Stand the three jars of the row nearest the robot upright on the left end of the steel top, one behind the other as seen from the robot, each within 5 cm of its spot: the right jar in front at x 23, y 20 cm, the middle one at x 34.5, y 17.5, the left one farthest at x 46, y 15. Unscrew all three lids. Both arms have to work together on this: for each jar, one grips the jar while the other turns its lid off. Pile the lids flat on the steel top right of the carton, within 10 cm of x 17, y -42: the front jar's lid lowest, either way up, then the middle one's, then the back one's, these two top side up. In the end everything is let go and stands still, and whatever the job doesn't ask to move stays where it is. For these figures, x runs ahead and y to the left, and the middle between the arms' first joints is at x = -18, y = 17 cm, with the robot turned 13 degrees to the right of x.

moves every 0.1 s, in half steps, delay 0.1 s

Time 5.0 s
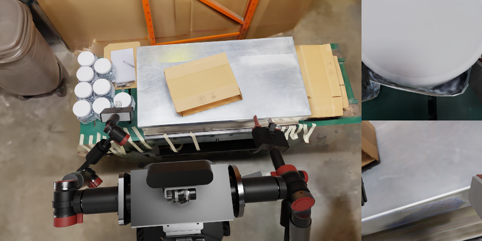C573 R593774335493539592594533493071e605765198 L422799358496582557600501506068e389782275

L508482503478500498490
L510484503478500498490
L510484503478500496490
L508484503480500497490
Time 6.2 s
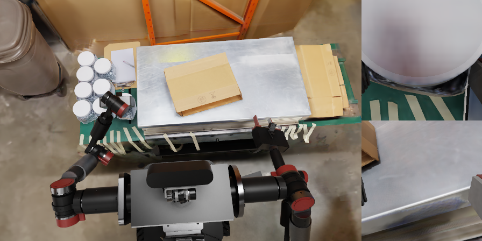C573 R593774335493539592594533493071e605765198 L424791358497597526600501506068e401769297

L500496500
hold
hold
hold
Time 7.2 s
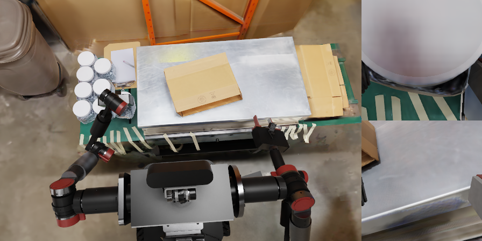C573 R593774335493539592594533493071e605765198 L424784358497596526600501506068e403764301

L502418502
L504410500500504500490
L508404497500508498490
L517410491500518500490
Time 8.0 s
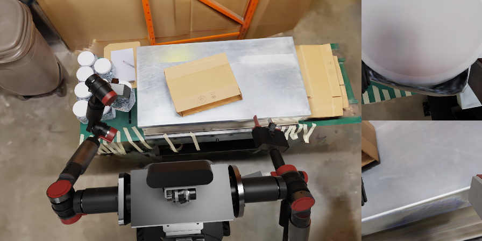C573 R593774335493539592594533493071e604765198 L431749354505597525597501477067e410742316

L548470475500556500490
L552486474500558500490
L554496474500560498490e481488507
L556500474500562500490e471486508
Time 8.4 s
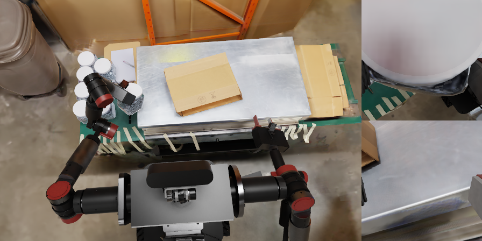C573 R593774335493539592594532493071e604765198 L443745349517596521579500438067e411738318

L552500472500564500490
L552500474500560500490
L552500476500556500490
R497486514498492494500e511532537 L548504479500550500490e492484505
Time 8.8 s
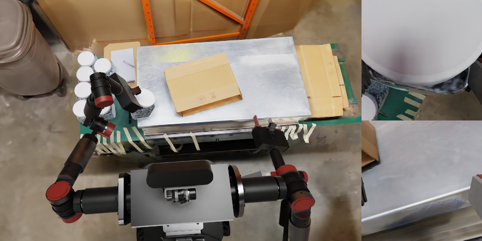C573 R593774335493539592594532493071e606768203 L454746343524597511542500409067e409735319

R494470528497484490500e538560581 L541506481500546500490e490486505
R489446549493474481500 L533514484500538500490
R487424569492464473500 L529522486498530500490
R488410579492458469500 L519524491498520500490
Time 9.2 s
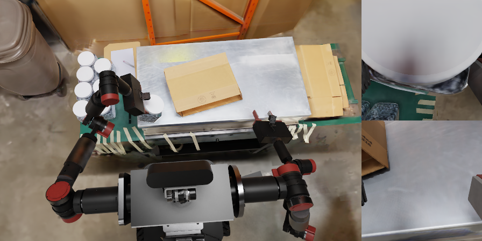C573 R591764345481546587597521510071e619775233 L461748340526596503514499401067e408735319

R488402585490454467500 L512522495500512500490
R467406574492456467500 L502516496500506496490
R442414560496460472500 L496510498500502494490
R412440524501474486500 L488506499501500490490
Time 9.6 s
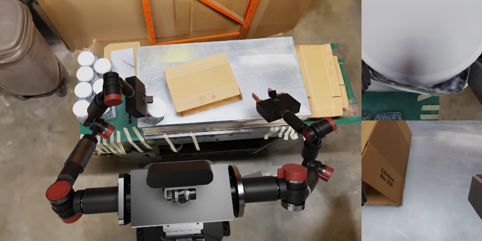C573 R583747360466558574591501541071e635767286 L462752339528596502509499400067e407738318

R385474486502486496500 L484506499501500484490
R377488475502490500500 L480510499501500480490
R378494473502492500500 L478510496502500476490
R376492471502490500500 L476514496502500474490
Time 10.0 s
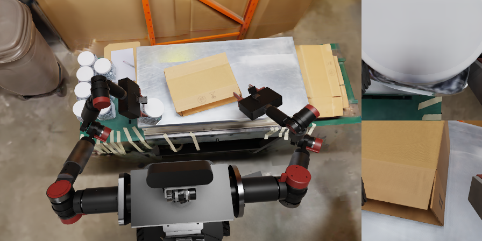C573 R558744356461558571588500548071e621760309 L458753339542591503509500400067e401746314

R374492471502490502500 L476516498502500472490
R374492471502490502500 L478516498500498472490
R376492471502490500500e370496523 L480518497500498476490
R374494469502490500500e363500509 L484516497502500478490
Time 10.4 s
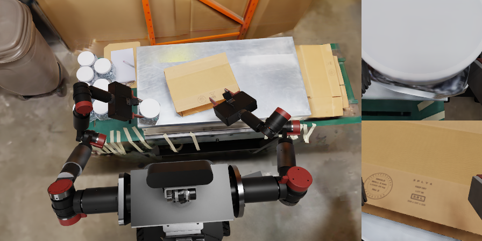C573 R531742350456557569584500554071e597757319 L453756339559580505509500400067e394757307

R376494469502492502500 L488516497501500482490
R386494472502492502500 L492512497499500488490
R396494475502492500500e403504477 L494508498499500492490
R427496481e420514468 L498506498
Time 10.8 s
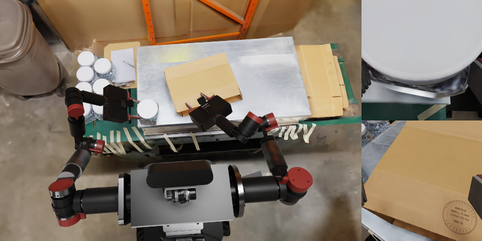C573 R510741345452556568581499558071e578757319 L452758339567574506509500400067e391763301

R451500485498496502500 L500508498
R476498492 L500506498
R494500498e489504491
Re493506491
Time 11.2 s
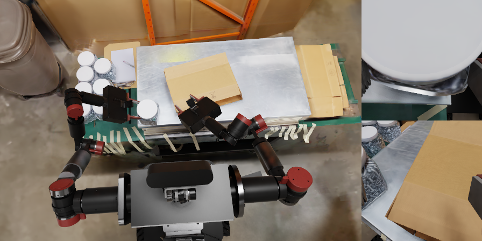C573 R501741343450556566580500560071e568758316 L451759339567574506509500400066e391764300

hold
hold
hold
L500500500500500500514
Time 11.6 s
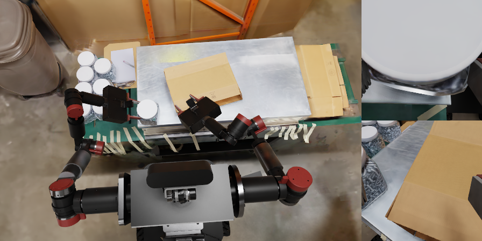C573 R501741343450556566580500560071e567758315 L451759339567574506509500400066e391764300

L500500500500500500505
hold
hold
hold
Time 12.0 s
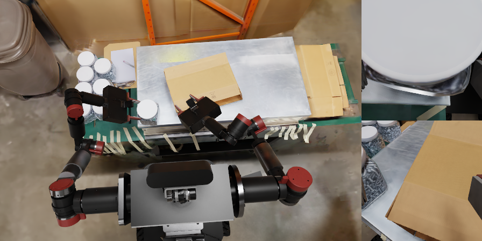C573 R501741343450556566580500560071e567758315 L451759339568573506509500400071e391764300

hold
L484496497500496498500
L466494494500492496500
L477498484505474484500
Re480516477 L494502476508456474500
R484504493500502498500e462516467 L498510474510456467500
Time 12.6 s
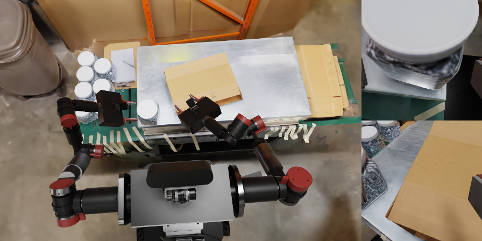C573 R501740343450556567580499560071e565759314 L448758335573565522527501404071e391773288

R467510484496502498500 L500516478513462459500
R448514474494502496500 L499526486515478453500
R432520467492504495500 L496534494520494449500
R424522465492504495500e426504443 L508530503512498465500
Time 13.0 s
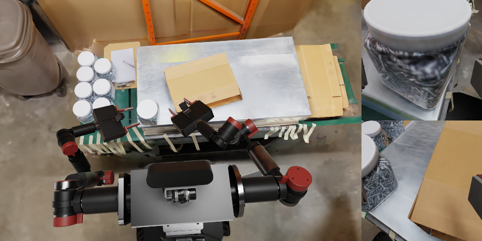C573 R491745338454560565582501558071e556759308 L448762333585533541543502410071e401787262

R420522462492504493500e422504434 L520526507503498480500
R421522458492504493500 L525518512503500492500
R423522461494504494500 L527516512
R444534470494502496500 L518508507
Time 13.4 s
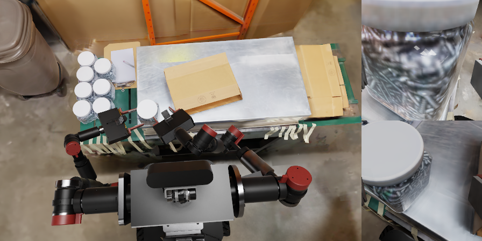C573 R474750330459566563584500555071e544759299 L453766335587525542543500410071e408789251

R465546480 L504502502
R482538497e502524472
R491524507e503518480 Le512498503
R496512506 Le512498503
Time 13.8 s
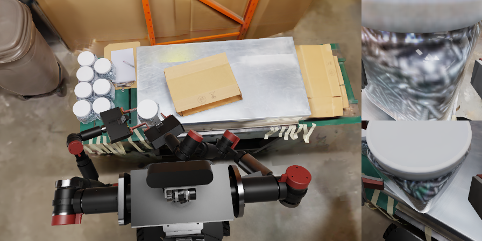C573 R469756328459566563584500555071e541761294 L453767335587525542544500410071e409789251

hold
hold
hold
hold
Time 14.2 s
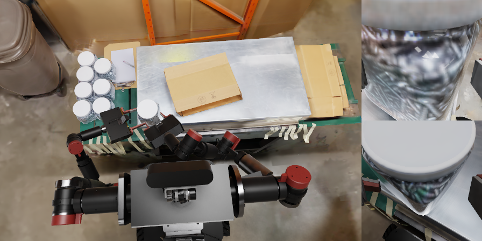C573 R468757329459566563584500555071e542762294 L453767335587525542544500410071e410789251

hold
hold
hold
R498504502500502500500
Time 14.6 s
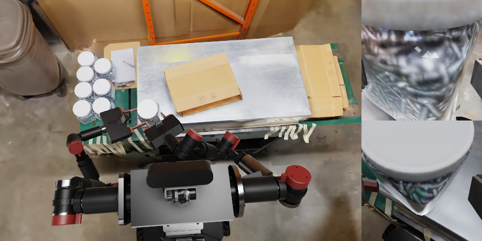C573 R469757329459566563584500555071e542762293 L453767335587525542544500410071e411789251

R494506506500504500500
R489504511
R487500517
R491500513
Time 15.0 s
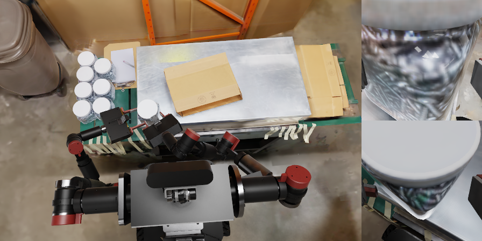C573 R467759331461567563585500553071e541761293 L453767335587525542544500410071e411789251

R493500510
R496500506
R498500504
R500500502500500500479 L500500500500500500483
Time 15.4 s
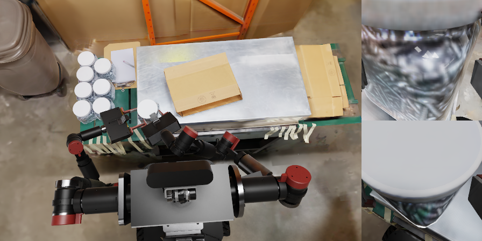C573 R466759333461567563585500553071e541761293 L453767335587525542544500410071e411789251

R500500500500500500479 L500500500500500500483
R500500500500500500481 L502500498500500500491
R500500500500500500481 L500500500500500500495
R500500500500500500481 L500500500500500498495
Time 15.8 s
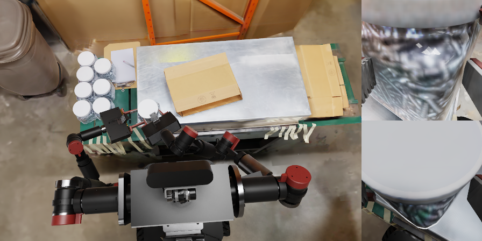C573 R466759333461567563585500552069e541761293 L453767335587525543544500410059e411789251

L500500500500500498495
R502500500500494500490 L500500500500500500506
R502500500500488500490
R506500502500480500490
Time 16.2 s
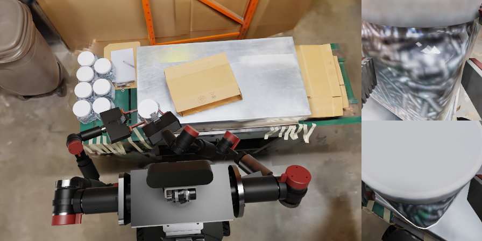C573 R467759333459567562583500556069e543762295 L453767335587525543544500410057e411789251

R508500503500474498490
R508500507500466500490 Le512498505
R509500509500460500490 Le512498505
R511500511500460500490
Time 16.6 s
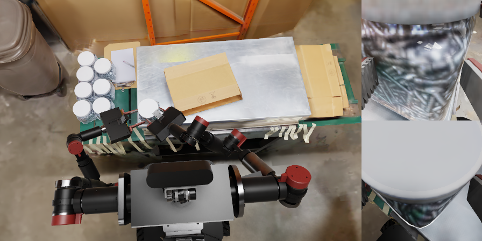C573 R468759335446567550568500574069e551764299 L453767335587525543544500410056e412789251

R509500511502458500490
R507500513500458500490
R507500511500458500490e525502516
R505500510500458500490e521498513
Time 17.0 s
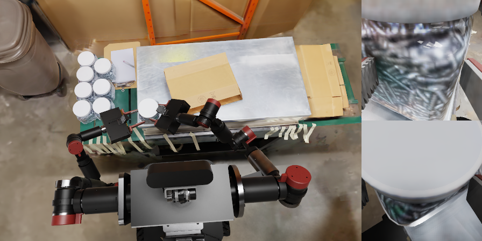C573 R470759337433568530541500591068e559765305 L453767335587525543544500410056e412789251

R503500512500460500490
R503500510500458500490
R503498510500460500490
R503500508500460500490
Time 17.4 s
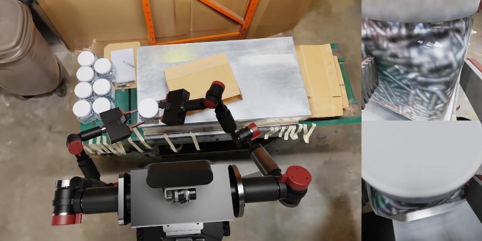C573 R471759340427568511515500599068e563763309 L453767335587525543544500410056e412789252

R501498508500458500490e492472522
R499498508500458500490e485466521 Le512498505
R500498506498460502490 Le512498505
R500498504500464500490
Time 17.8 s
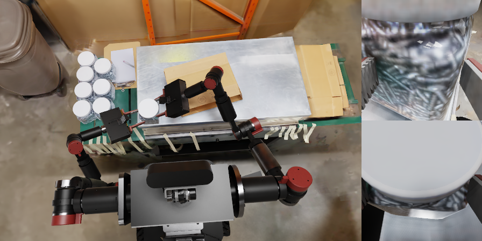C573 R471759342427567486481500598068e562755315 L453767335587525542544500410056e413789252

R498496504500470500490
R498498502500478500490
R498498502500484500490e480478503
R498496502500492500490e478486496 L500500500500500500514
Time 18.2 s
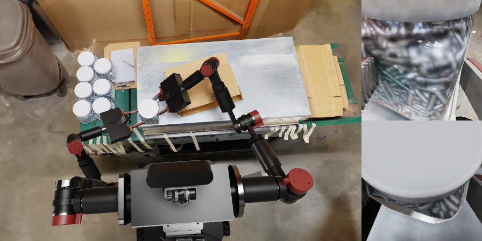C573 R470759343431568475465499594068e560748319 L453767335587525542544500410056e414789252

R498492500
R498490498 L500500500500500500493
R500488500 L500500500500500500486
R502492500 L500498500500500500493
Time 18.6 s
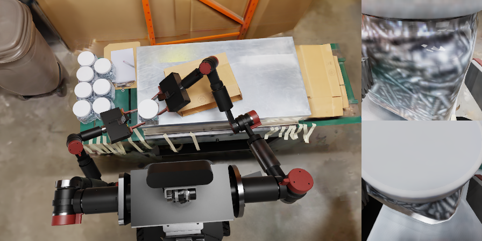C573 R470758343432568473463500593068e558747318 L453767335587525542544500410061e414789252

hold
hold
hold
R502480496498510500490 L500500500500500500507
R506462494500520500490
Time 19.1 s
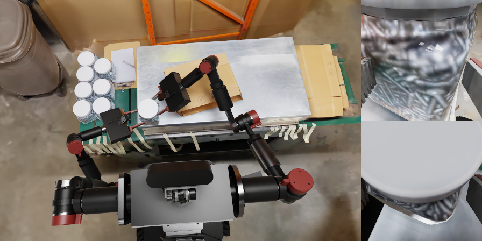C573 R470755343431568475466501594068e558747319 L453767335587525542543500410059e414789252

R526446498500526500490 L500500500500500500514
R544436501500530500490 L500500500500500500512
R584454510502532500490e519524493 L500500500500500500506
R615478518500534500490e533536490
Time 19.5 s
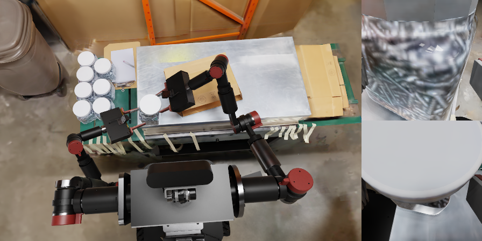C573 R480742342426567490486499599068e562750318 L453767335587525542544500410070e413789252

R633496523498538500490 L479498490
R641504526500538500490 L459496481
R643506526500536498490 L435506506491482511500
R645506524500536500490 L414514532481466521500
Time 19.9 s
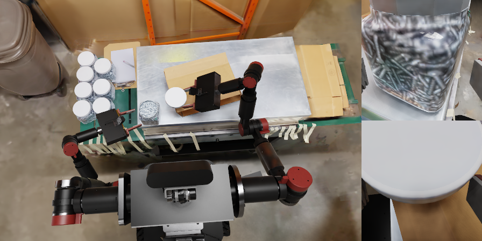C573 R509742347427567510514500599068e573757317 L445767334584529546548498412070e410789254

R643506526500536500490 L409522562472454526500
R645508524500536500490 L412528582468444532500e508484581
R645506524500536500490 L414526588468442534500e518476593
R645506524498538498490 L416524588468442534500
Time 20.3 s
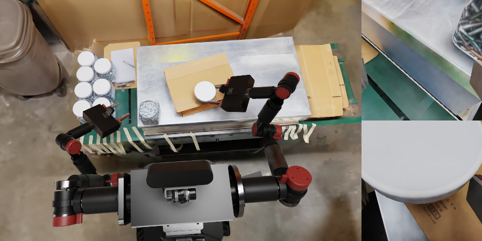C573 R540743352431567530539499592068e590761316 L426773349552557563579494439070e408786264

R643504524498538498490 L420528555474438524500
R645504524500536500490 L424530525481434519500
R645506524500536500490e611506468 L435538485487430509500
R645506522500536500490e611504460 L443540458496426502500
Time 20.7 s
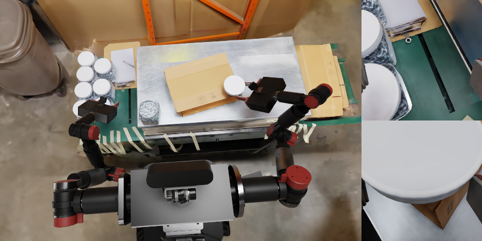C573 R570744357442567546562500578068e607762312 L409779356510573568599500486070e415784269

R643510522500536498490 L447546448498432500500
R637514522498534500490 L451546452498438500500
R617538518498526500490 L470544470498460502500
R599558517496520498490 L489542485498484502500
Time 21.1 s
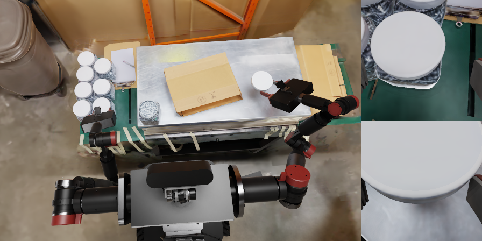C573 R596746361453567558577500564068e623764304 L400788348482573566596500527070e426787256

R585568516494516498490e537530428 L496524494
R575564515496514498490e531526432 L498506498
R556550508496510498490
R538534505498506500490
